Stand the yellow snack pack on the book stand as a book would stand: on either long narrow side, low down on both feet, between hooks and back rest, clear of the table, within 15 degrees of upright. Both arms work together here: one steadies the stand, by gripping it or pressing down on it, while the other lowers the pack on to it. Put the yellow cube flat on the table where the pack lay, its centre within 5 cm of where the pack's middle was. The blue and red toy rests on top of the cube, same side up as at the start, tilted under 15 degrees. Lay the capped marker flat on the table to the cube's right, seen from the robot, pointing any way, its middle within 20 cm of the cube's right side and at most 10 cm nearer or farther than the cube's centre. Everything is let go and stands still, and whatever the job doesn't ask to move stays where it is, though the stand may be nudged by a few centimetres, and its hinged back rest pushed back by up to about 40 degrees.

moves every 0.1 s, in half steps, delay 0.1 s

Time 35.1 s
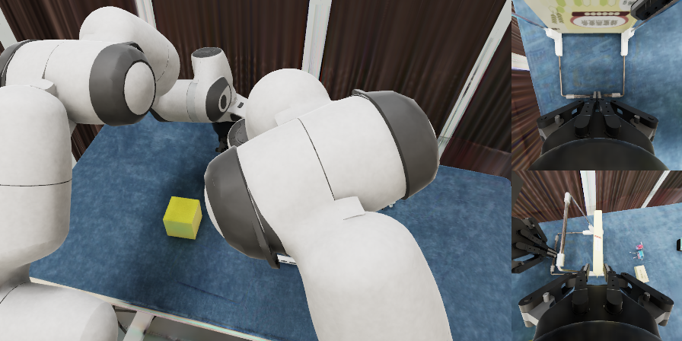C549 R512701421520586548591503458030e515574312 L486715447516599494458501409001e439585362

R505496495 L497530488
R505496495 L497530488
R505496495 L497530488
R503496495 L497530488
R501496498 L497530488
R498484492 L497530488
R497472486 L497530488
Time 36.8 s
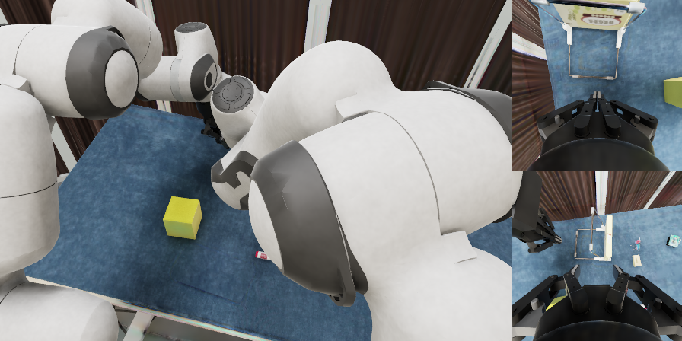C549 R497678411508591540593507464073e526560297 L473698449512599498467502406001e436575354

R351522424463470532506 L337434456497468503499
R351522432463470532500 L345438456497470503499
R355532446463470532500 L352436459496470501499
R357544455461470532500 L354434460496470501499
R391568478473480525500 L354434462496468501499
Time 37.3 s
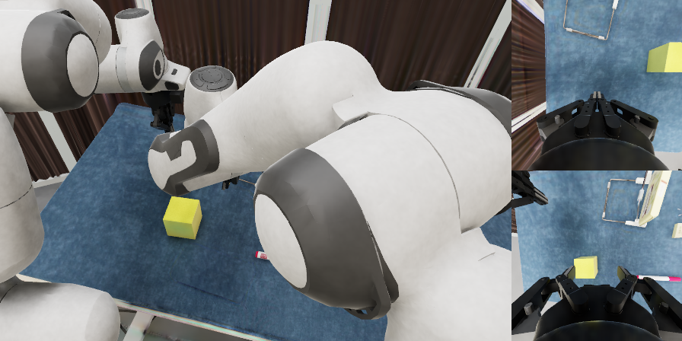C549 R469680394485598515596518479085e526560297 L440689447507600500485501401001e427566345

R420590495484488516500 L353434465497468503499
R454586507493496512500 L354434466497466503499
R472572513497498511500 L355436466497466503499
R484544516499498511500 L358438467497466505499
R487520516500498510500 L360438469497468505499
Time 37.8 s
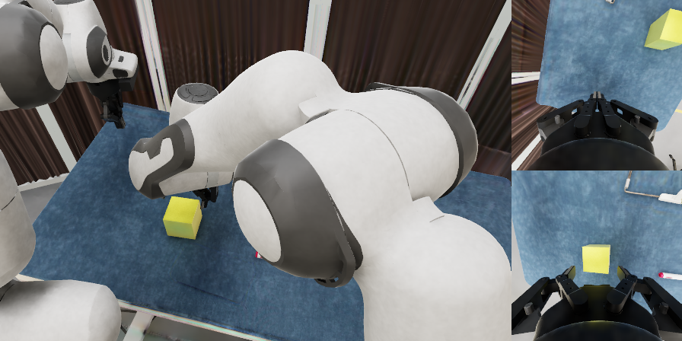C549 R458694390479598504596521483085e521566305 L406679444503600501506501400001e421562339

R487504516500500510500 L382444474497472505499
R487498514500500510500 L400448480497476503499
R489500513500500510500 L433458486496480501499
R490502511500500510500 L458464490496486501499
R492504508500500508500 L484472492496490501499
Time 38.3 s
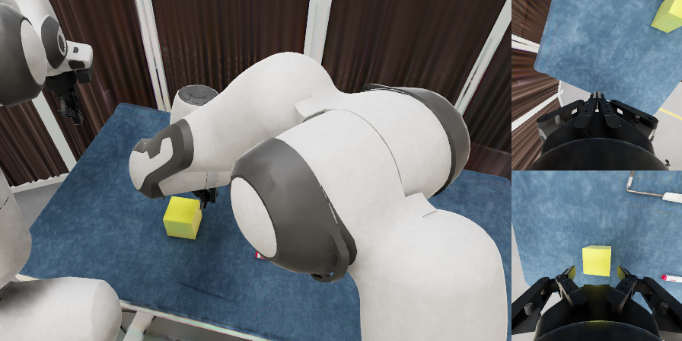C549 R457693391478597504596522483085e521567306 L387674441500600501519502402001e417560336

R494506508 L498478492496494499499
R495508505 L504480493496494499499
R495506503 L504482493498496499499
R496504501 L504482493
L504482493
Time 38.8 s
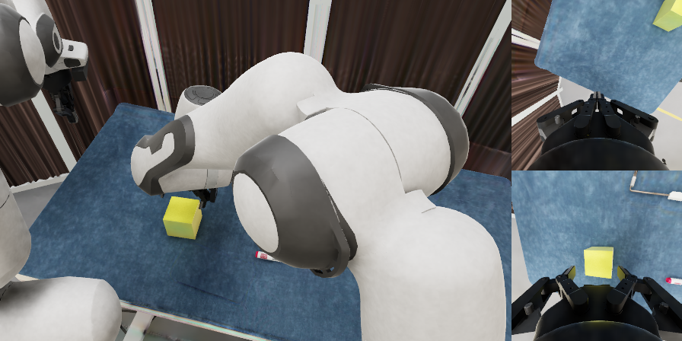C549 R457694392475597504595525483085e521567307 L385673441499600501520501402001e416560336

L504482493
R502496500 L505484495
L503490497
L501496498
hold
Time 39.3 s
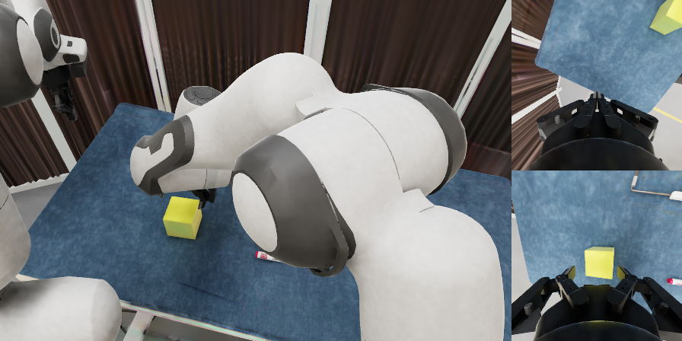C549 R456694392475597504595525483085e521568308 L385670441499600500522500402001e417560335

L500506498
L500506498
L500506498
L500506498
L500506498
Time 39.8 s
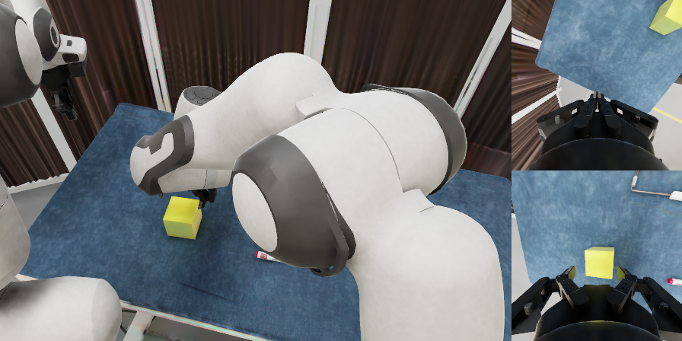C549 R456694392475597504595525483085e521568308 L385670440500600500522500402001e416559335

L500504500
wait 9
R501500496
R501502496
R501514496
R501528498
R500546500
R499562504502498500500
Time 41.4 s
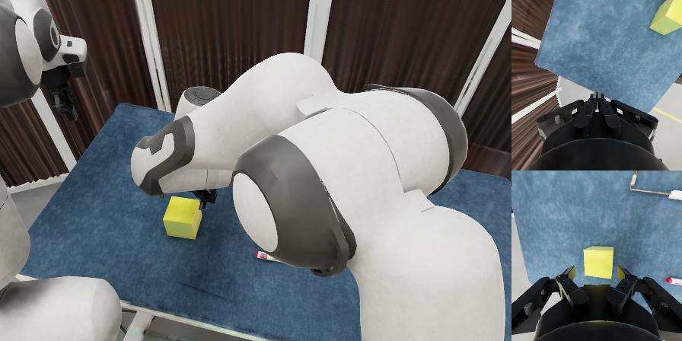C549 R457695391475597503595525483085e521568308 L385670440500600500522500402001e416559335

R488566511
R479566516
R475554516500500494500
R471542517500500485500
R472534521499500471500
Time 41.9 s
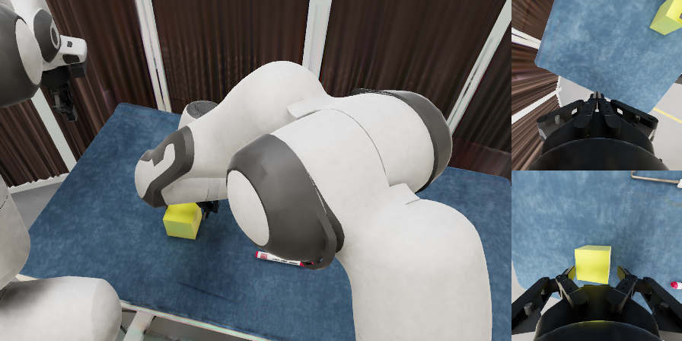C549 R458703390477597502596523484085e519571310 L385670440500600500522500402001e416560335

R478534520496500458500
R483532521498502459500
R485532524500502465500
R491536523500502477500
R499538521502500483500
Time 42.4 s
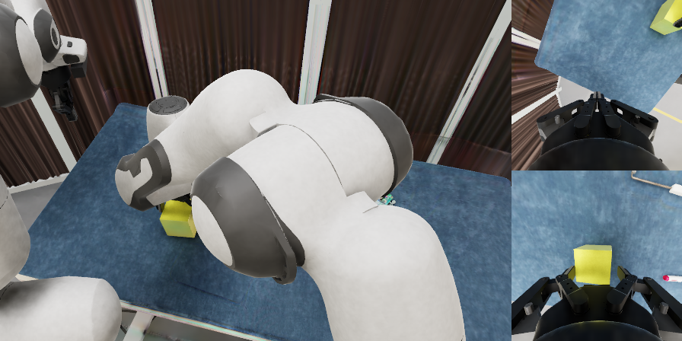C549 R455704390494600499599506484085e511574309 L385670440499600500522500402001e416560335

R503538522503500487500
R505536521503502489500
R503534520503502489460
R501530520504502491460
R496526517504502493460
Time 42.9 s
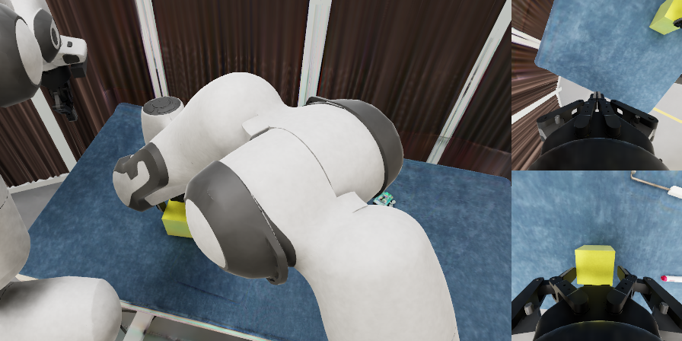C549 R455705391498600499599501484071e510576310 L385670440499600500522500402001e416560335

R497524511503500495460
R499520504501500498460
R497512503500500500460
R500512500500500500464
R503512497500500500479
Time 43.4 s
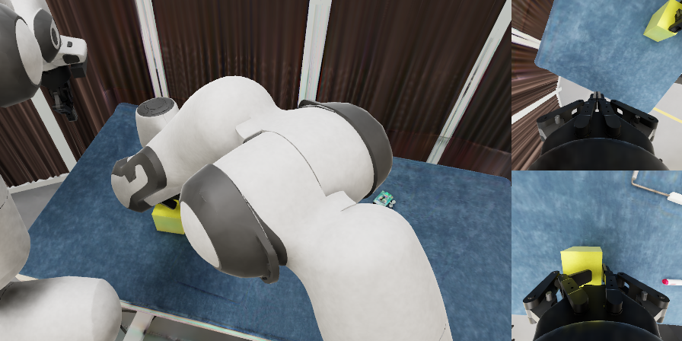C549 R454707393500600500599500484014e508577311 L385670440499600500522500402001e416560335

R503512495500500500494
R500512494
R500510494
R500510494
R500510494
R500510494
R500510494
R500510494
R500510494
R500510494
R500510494
R500510494
R500510494
R500510494
R500510494
R500510494
R500510494500500500540
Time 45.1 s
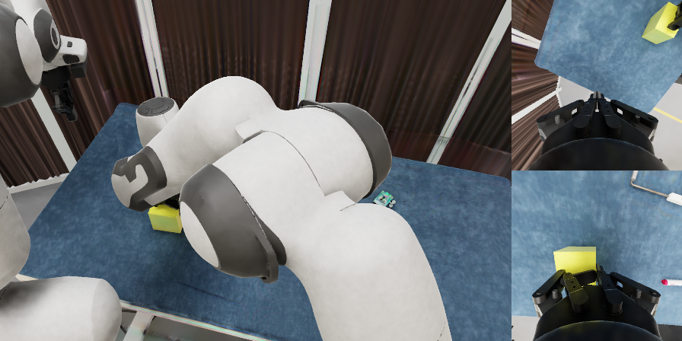C549 R455707393501600500599499484000e508578312 L385670440499600500522500402001e416560335

R500510494500500500540
R500510494500500500540
R500512492498500500540
R498512490498500500540
R495512489498500500540
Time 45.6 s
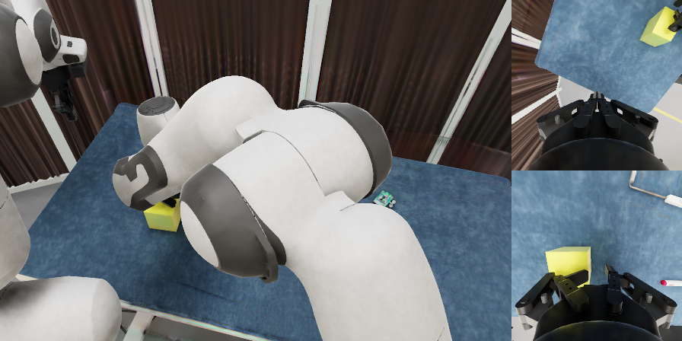C549 R455707394501600500599499483043e508578312 L385670441499600500522500402001e416560335

R495510489498500500536
R495508489499500502524
R494506491500500502512
R494504491
R494504491
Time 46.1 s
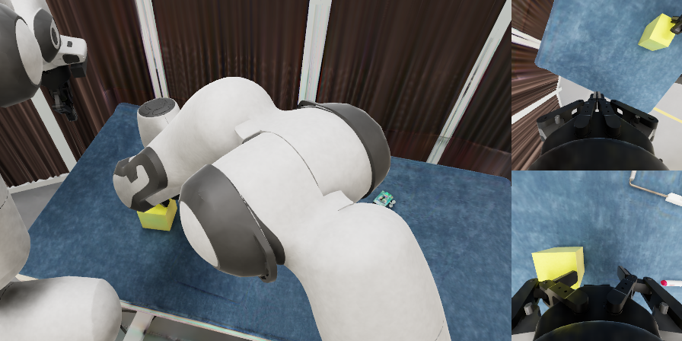C549 R456708393501600500599499483085e508578312 L385670441499600500522500402001e416560335

R494504491
R494504491
R494504491
R494504491
R494504491
R494494491
R494482491
R494460491
R494438491
R492414492499500504500
R492390494500500508500
R476386502505500528500
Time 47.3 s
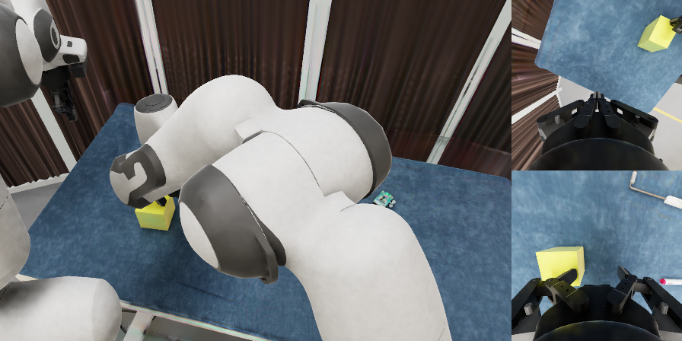C549 R454704394501600500599499483085e509577311 L385670441499600500522500402001e416560335

R458392506507500546500
R458428504506500550500
R473464499505498544500
R492490492503498528500
R497500486500498518500
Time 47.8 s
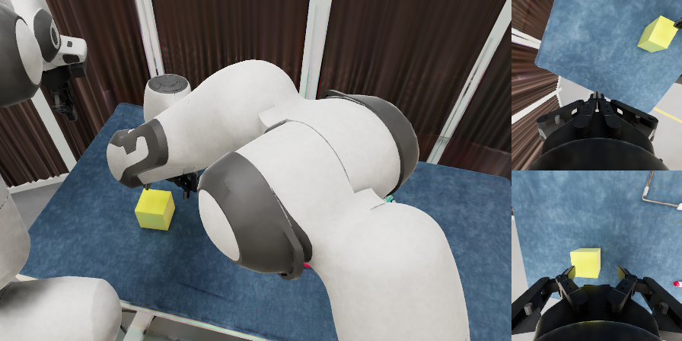C549 R447694398482598504597519483085e513573310 L385670441499600500522500402001e416560335

R497494486501498512500
R493486489501498512500
R494478491503498512500
R494474493503498512500
R496472493503498512500
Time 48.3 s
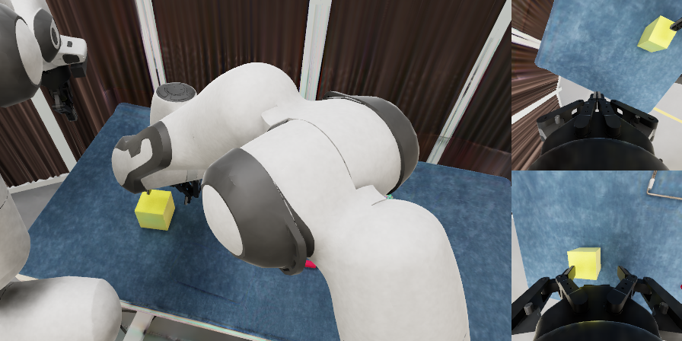C549 R447697397480598504596521483085e514574311 L385670441499600500522500402001e416560335

R498472492500498510500
R502474491500498508500
R506476490
R506480490
R504486491
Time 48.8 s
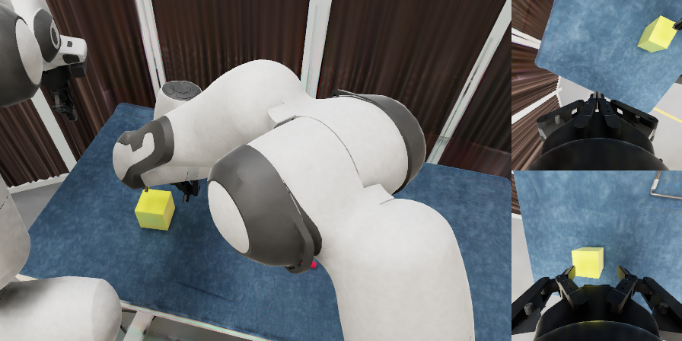C549 R447695397475597504595525484085e515573311 L385670441499600500522500402001e416560335

R500494494
hold
R498506500
R499508504
R497506505
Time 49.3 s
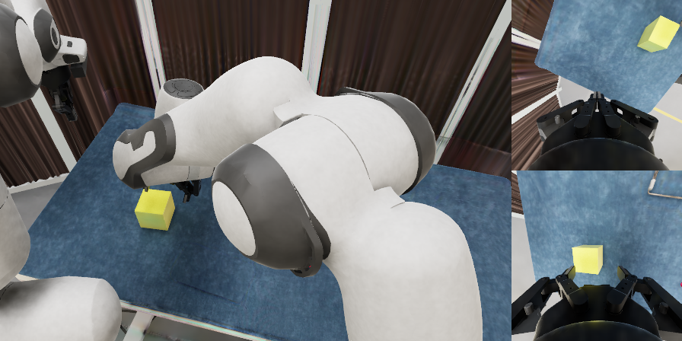C549 R447693395475597504595525484085e516571310 L385670441499600500522501402001e416560335

R498506507
R498506507
R498506507
R498506507
R498504507
R498504507
R498502507
R497500505
R497500505
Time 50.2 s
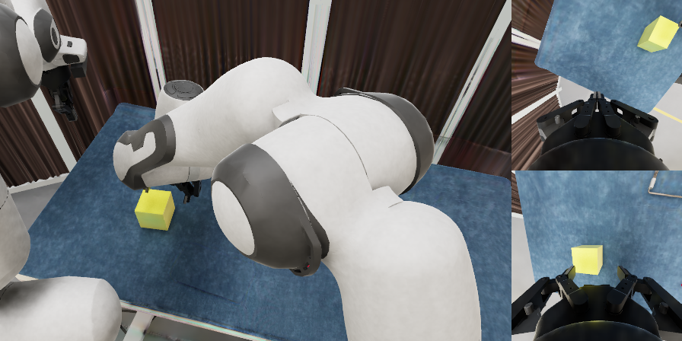C549 R447694396475597504595525484085e516572310 L385670440499600500522500402001e416560335

hold
hold
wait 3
R492500500
R482500502
R463500509500496500500
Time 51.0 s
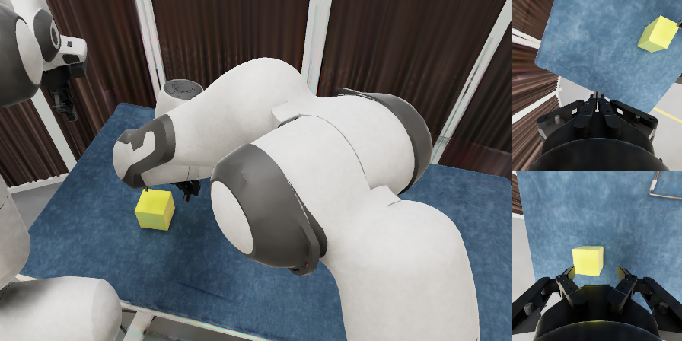C549 R447694397475597504595526484085e516572310 L385670440499600500522500402001e416560335

R446500514
R448502513
R458504513500498498500
R478504510
R493504506
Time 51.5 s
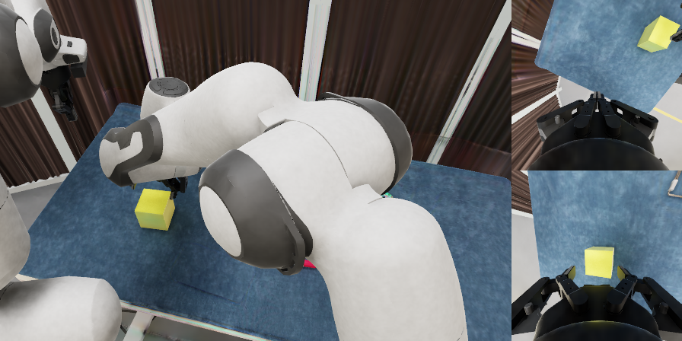C549 R438694398473596504595528487085e513575312 L385670440499600500522500402001e416560335

R503502503
R504500501
R504498499
R504498499
R504498499
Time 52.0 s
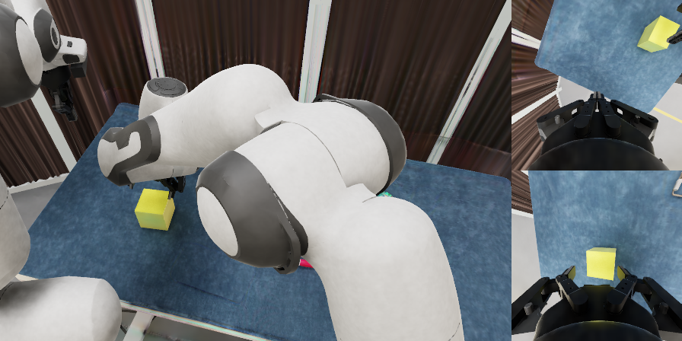C549 R437694399473596504595527486085e512576313 L385670440499600500522500402001e416560335

R504498501
hold
hold
hold
hold
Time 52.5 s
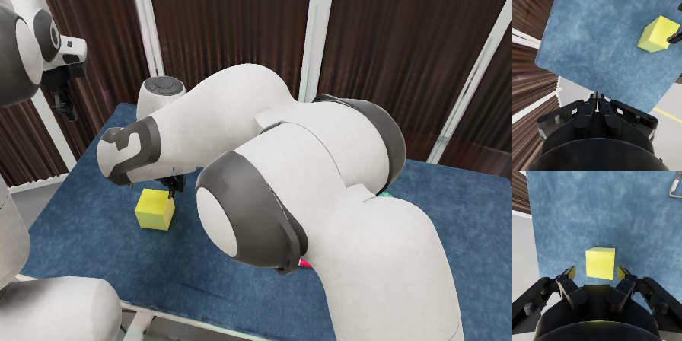C549 R438694399475597504596526486085e512576313 L385670440499600500522500402001e416560335

R502512500
R503526497
R503546497
R506562499
R496562501
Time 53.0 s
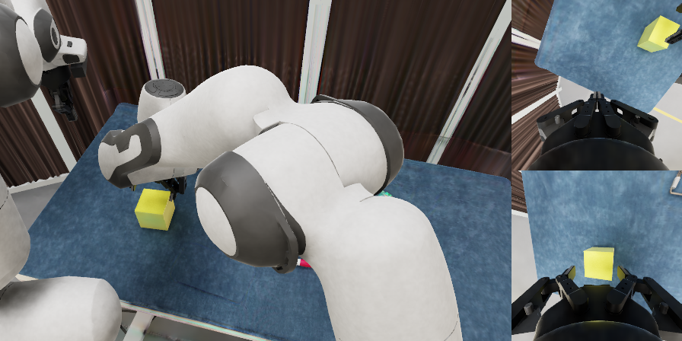C549 R438697398475597503596525486085e512577313 L385670440499600500522500402001e416560335

R489554505
R485538506500500494500
R482524509500498485500
R485518508499500471500
R489520507496500460500
